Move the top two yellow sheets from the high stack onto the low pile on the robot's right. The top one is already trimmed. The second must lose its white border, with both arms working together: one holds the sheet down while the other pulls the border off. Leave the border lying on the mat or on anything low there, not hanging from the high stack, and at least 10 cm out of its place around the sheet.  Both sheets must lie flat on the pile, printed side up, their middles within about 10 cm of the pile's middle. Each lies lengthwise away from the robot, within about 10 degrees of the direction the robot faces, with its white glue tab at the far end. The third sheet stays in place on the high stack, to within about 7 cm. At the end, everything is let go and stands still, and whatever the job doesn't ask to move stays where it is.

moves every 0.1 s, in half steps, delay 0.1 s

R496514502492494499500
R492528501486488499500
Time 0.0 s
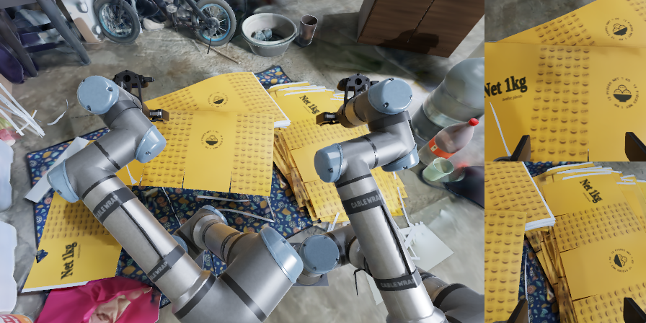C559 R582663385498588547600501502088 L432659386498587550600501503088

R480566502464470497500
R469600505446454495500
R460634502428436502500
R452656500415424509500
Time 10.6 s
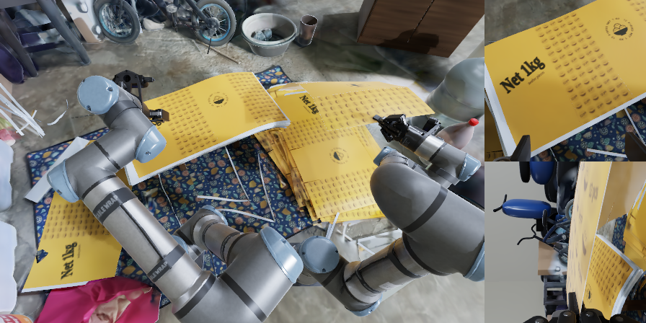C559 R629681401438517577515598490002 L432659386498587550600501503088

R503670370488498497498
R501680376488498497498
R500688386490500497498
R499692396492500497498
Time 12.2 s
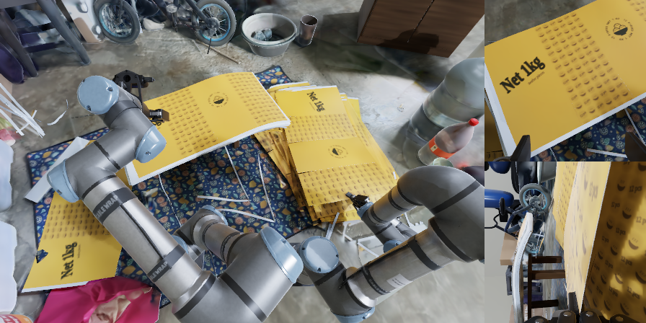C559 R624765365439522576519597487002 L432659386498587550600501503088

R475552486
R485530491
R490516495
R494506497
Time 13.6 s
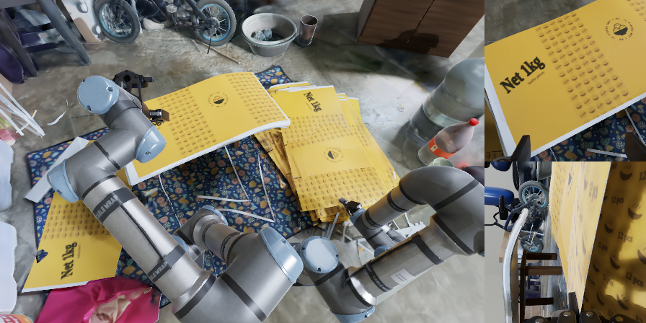C559 R621771363439521577519597488002 L432659386498587550600501503088

R500498502500500500538
R500498502500500500538
R503496494500500500529
R505496488500500500513
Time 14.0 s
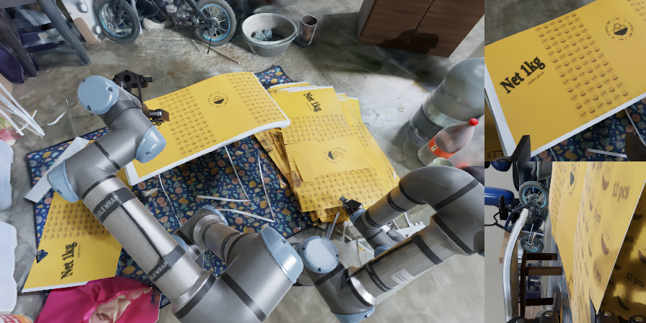C559 R621771363439521577519597488034 L432659386498587550600501503088

R513492467
R520490450
R528478430
R531468416498498498500
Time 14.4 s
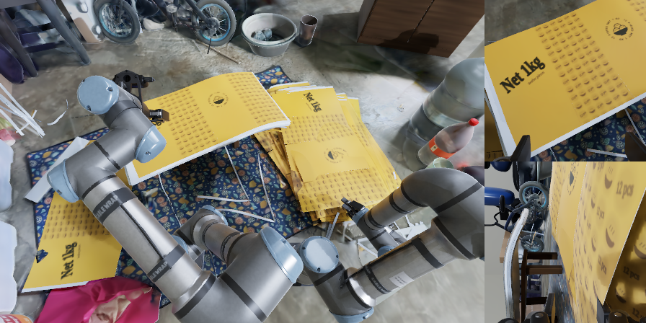C559 R622771360439521577519598488040 L432659386498587550600501503088

R524414438486488497500
R515364465474480496500
R499328508466472493500 L502506504498494498500
R484308541463468491500 L505512510499490494500
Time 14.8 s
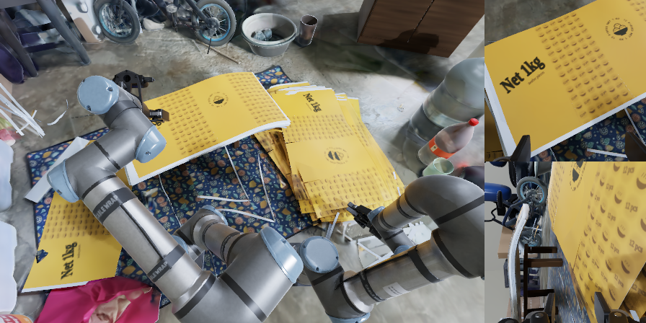C559 R626760352436527572521596483040 L432659386498587550600501503088

R456318594467466489496 L512530525493474485494
R434334639473468488500 L519548538490460475494
R410356685479470486491 L528566553487444467488
R390374719487472485491 L537582563485432463488
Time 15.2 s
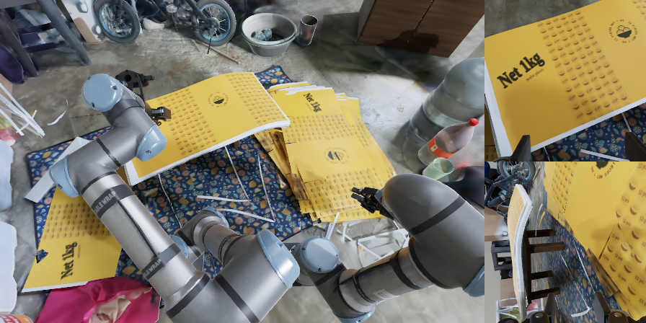C559 R621739365428538558528592473038 L434663389498588547599494515085

R378386742491472485489 L548592570485422461485
R371392756495474486491 L556600573485418461489
R367396761497474486489 L568604574485414463486
R365398763497474486492 L576606573485412465489
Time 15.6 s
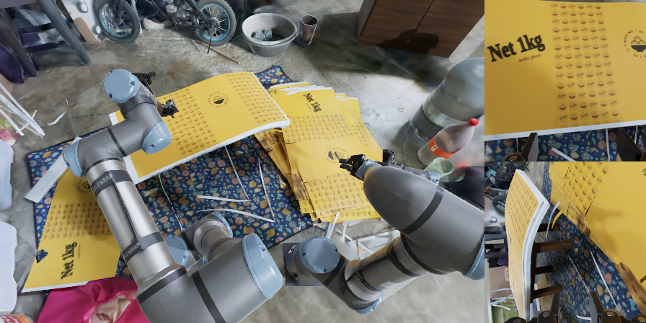C559 R607725394425545548537589473029 L440674397499591541587480546073

R365402763495474486489 L584610568487412467486
R364404765495474486491 L593612564488410471489
R363406761495474486489 L601614559490410473486
R361410759497472486491 L608614554492410475488
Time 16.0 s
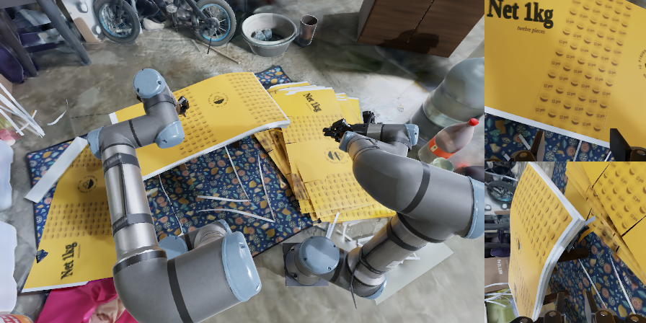C559 R593715422423550539544587476022 L448685405498593536564474572063

R349426736497466486489 L616616546494410477486
R337442717497460486492 L623616541496410478488
R316470677499450486492 L630616531500410480485
R299494645499440486494 L634618526502410482488
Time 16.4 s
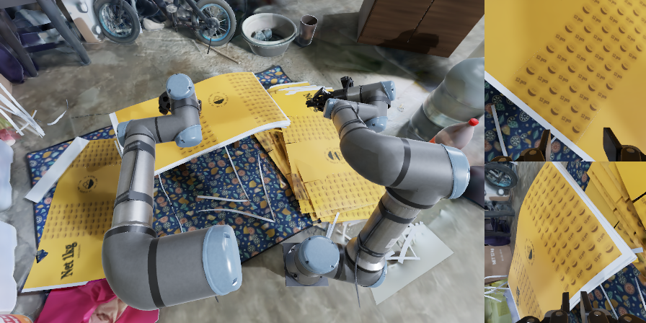C559 R573705454421556526553583482012 L464700412494595531525471592050

R278524605501430488494 L637618516506410482486
R263548574501420488500 L642618506508410483488
R251564550501414490494 L634616502509414485487
R244576536501410490500 L629614497511420485489
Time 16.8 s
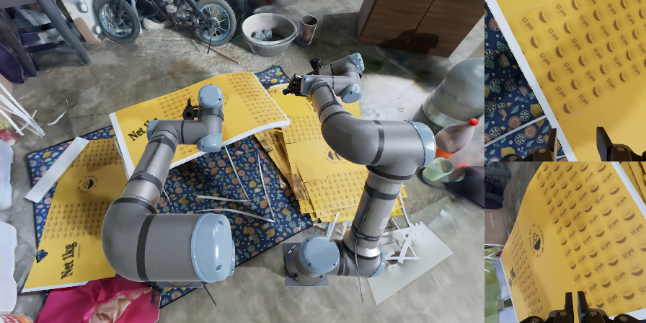C559 R546708467420560502560580500007 L480714414490595530487469594038

R241580528501408490495 L598610503509436489492
R239584523501408490495 L572604508507452493494
R272584514501422492500 L541596514505470494500
R303586505501438494500 L518588520502482498500
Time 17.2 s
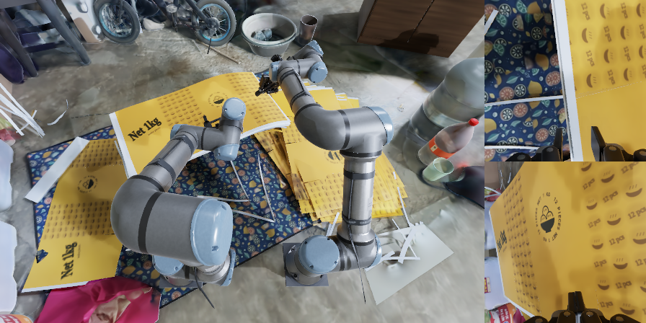C559 R519716471426563477560578520003 L491726414486594530464467587030

R352582495500458496500 L504570518502492498500
R389580488500474498500 L499554516
R425564489500486498499 L497536510
R449552489500494498499 L497522506
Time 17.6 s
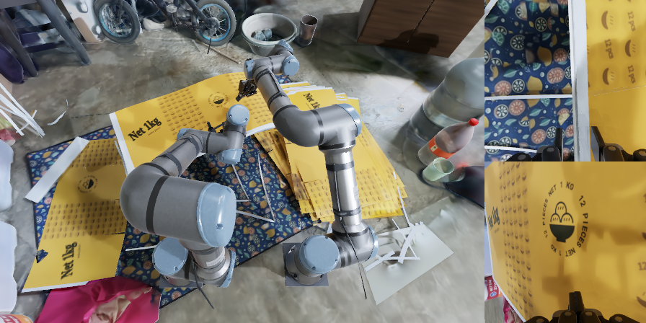C559 R499726471433564462556577532002 L492734416486594531459466585030

R468534493 L498512502
R482524494 L498506500
R492514497 L500504500
R498510498
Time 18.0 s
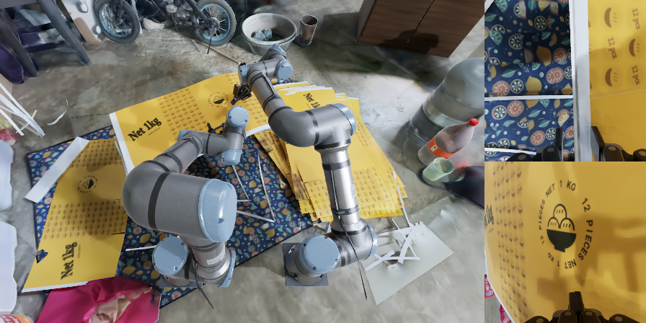C559 R494730470434565461555576533002 L492736417486594531459466585030

R500506500
hold
hold
hold
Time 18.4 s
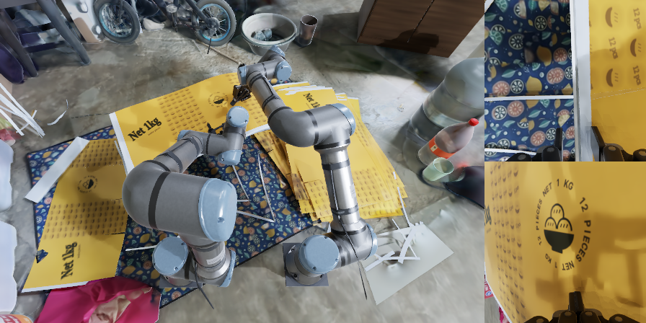C559 R493731470434565461556576533002 L492737417486594531459466585030

hold
R502496500
R502496500
hold
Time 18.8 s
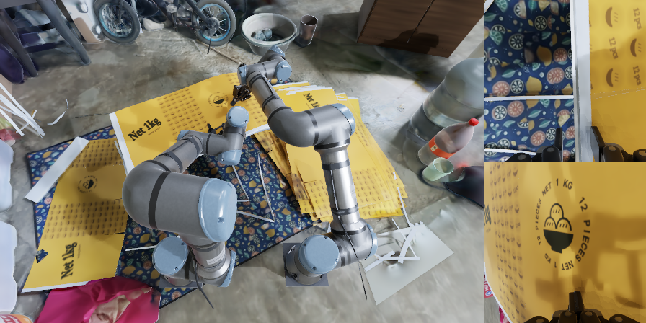C559 R494731470435565461556576533002 L492737417486594531459466585030

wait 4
R498500500 L500502498
R498504500 L500508496
R498504500 L500508496
R498504500 L500508496
L500506498
L500504498
hold
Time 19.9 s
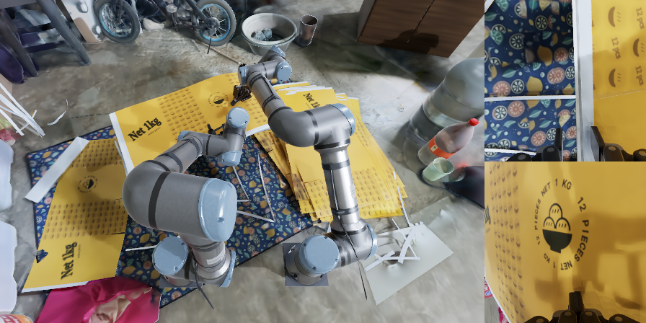C559 R494732470434565461556576533002 L492737417486594531459466585030

R500506500 L500506498
R500508500 L500508500
R500508500 L500506500
R500508500 L500506500
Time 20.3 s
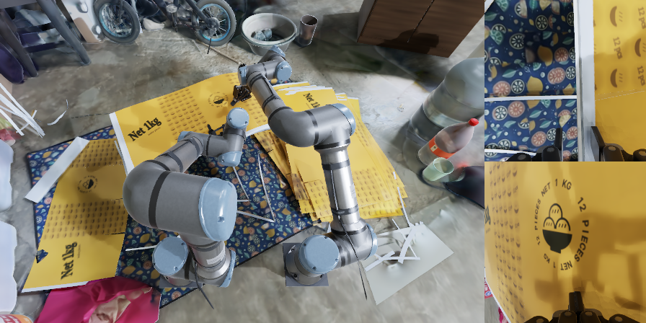C559 R494732470434565461556576533002 L492738417486594531459466585030

R500508500 L500506498
R500508500 L500504498
R500508498
R500508498
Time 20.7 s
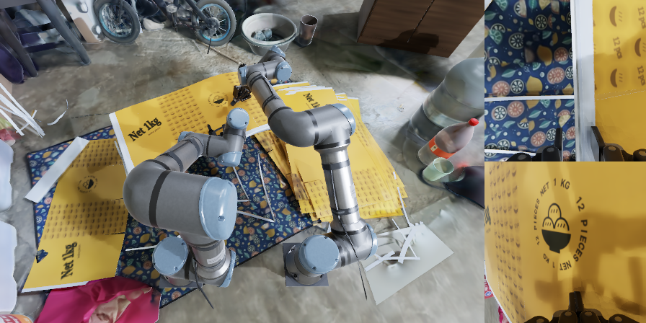C559 R493732470434565461555576533001 L492738417486594531459466585030

R500506498
R502506498
R502506498
R502506498
R502506498
R502506498 L500502496
R502506498 L500502496
R502506498 L501504494
R502506498 L503504490
R502506498 L503504488
R502506498 L505504486
R502506498 L505504484
R502506498 L505504484
R502506498 L505500488
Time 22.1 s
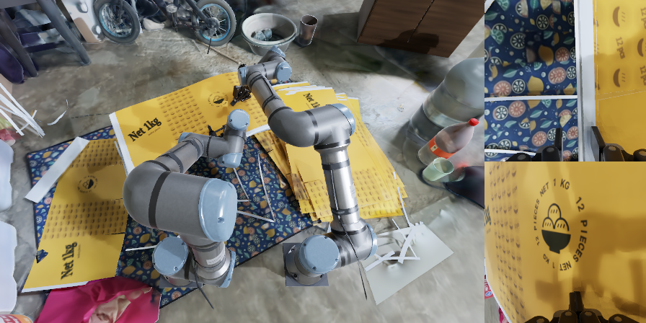C559 R493732470434564461555576533001 L493738416486594531459465584030

R502506498 L503496490
R502506498 L503490492
R502506498 L500486496
R502506498 L500486498
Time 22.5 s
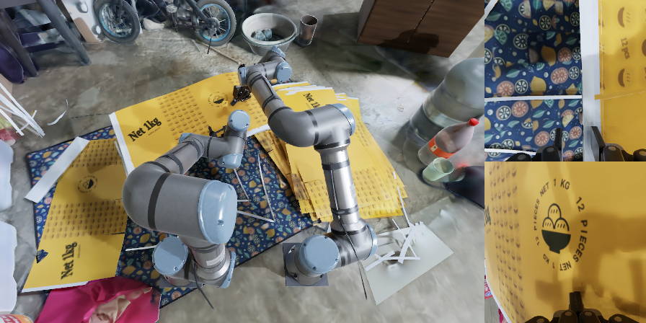C559 R493732470434565461555576533001 L493738414486594531459466585030

R502506498 L500486500
R502506498 L500488502
R502504498 L500492502
R502504498 L502492502
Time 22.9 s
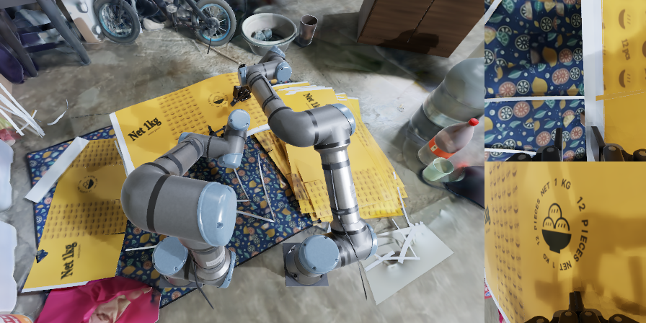C559 R493732470434565461555576533001 L493737414486594530459466585030

R502504498 L502494502
R502504498 L502494502
R502504500 L500496502
R502504500
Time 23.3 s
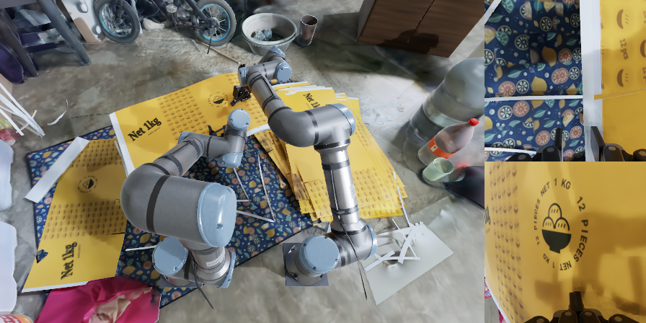C559 R493732470434565461555576533001 L493737414486594531459466585030

R502504500
R502504500
R502504500
R502504500
R502504500 L495502508
R502504500 L493504515
R502504500 L493506515
R502504500 L495510514
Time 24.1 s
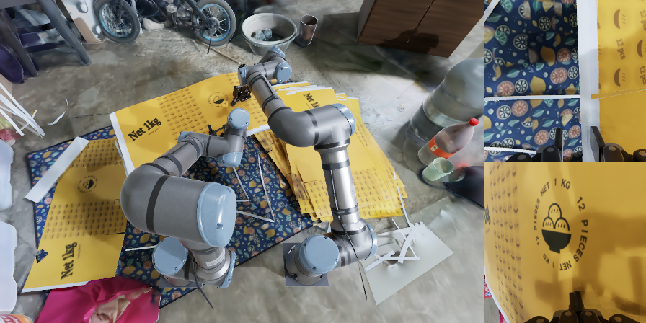C559 R493732470434564461555576533001 L493736415486594531459466585030

R502504500 L497512508
R502504500 L497516506
R502504500 L500514502
R502504500 L500510498
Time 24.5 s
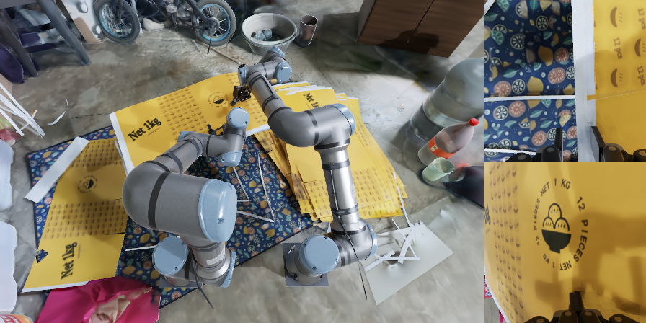C559 R493732470434564461555576533001 L492737416486594531459466585030

R502504500 L503510490
R502504500 L508508483
R502504500 L510508475492500497500
R502504500 L515508469484502495500
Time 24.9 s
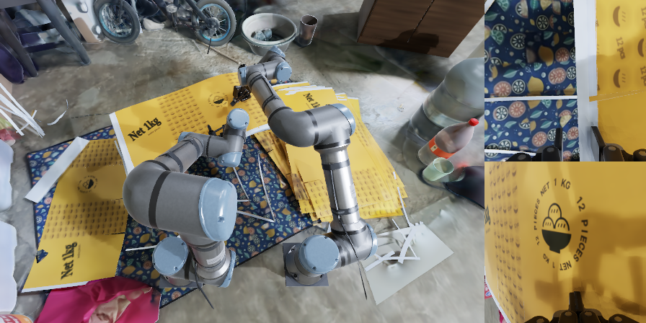C559 R493732470434564461555576533001 L492738416486594531459466585030

R502504500 L517508463471502487500
R502504500 L519508462461502483500
R502504500 L515506463456500480500
R502504500 L515500469456500478500
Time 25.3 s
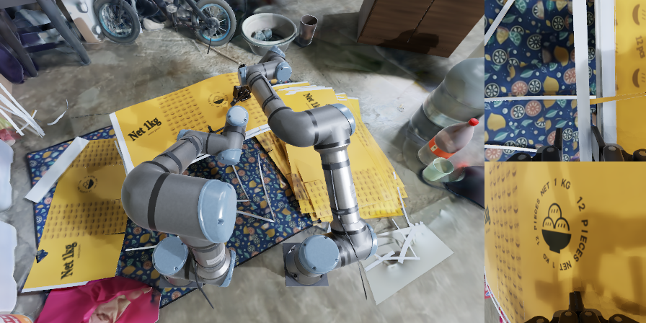C559 R493732470434564461555576533001 L494739412490597521459476588030

R502504500 L510500477460500480490
R502504500 L507502485465500483490
R502504500 L505504490477500490470
R502504500 L503504494485500493470
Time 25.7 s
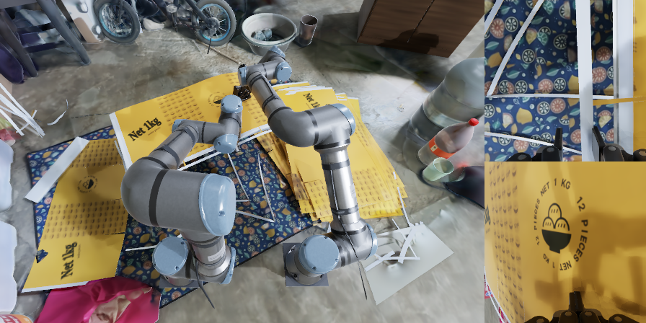C559 R493732470434564461555576533001 L496739409499600503457497590024

R502504498 L500504496492500497476
R502504498 L500504498496500498480
R502504500 L500504500498500500488
R502504500 L500504500498500500490
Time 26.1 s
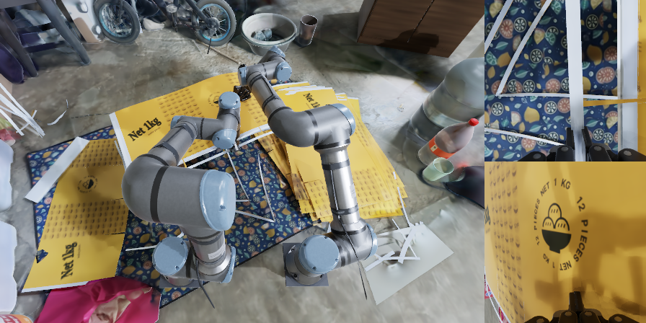C559 R493732470434565461555576533001 L496739408500600500457500590010

R502504500 L500502500498500500490
R502504500 L500502498500500500490
R502504498
R502504498
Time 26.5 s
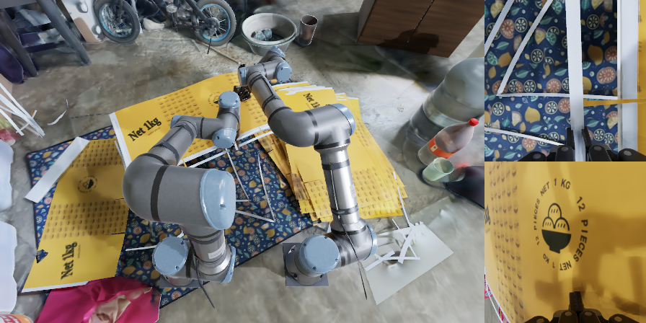C559 R493732470434564461555576533001 L496740408501600500457500590010

R502504498
R502504500 L503502494
R502504500 L505500490
R502504498 L510498477
R502504498 L517496465
R502504498 L522494452
R502504498 L527490442
R502504498 L530490434
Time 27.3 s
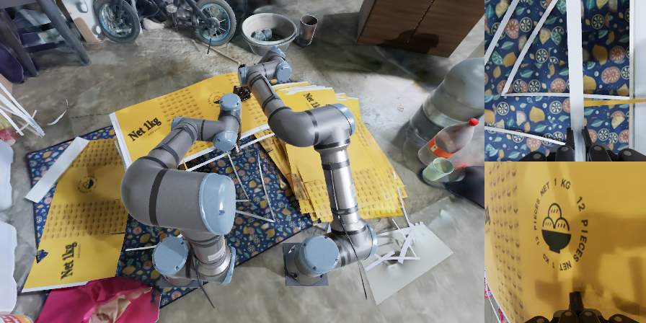C559 R493732470434564461555576533001 L498739404501600500457501590010

R502504498 L532488431
R508492499 L534486433
R514480499 L534486437
R544454498498506500514 L537488449
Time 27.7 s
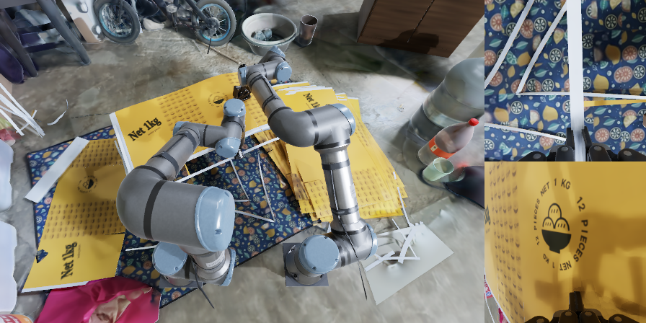C559 R493732470434564461555576533001 L501738397501600500457501590010

R574430498500514502500 L538490459
R619414496500532504514 L548496480500500504490
R655412491499546506514 L554502497
R684414486499558506517 L561508511497500506490
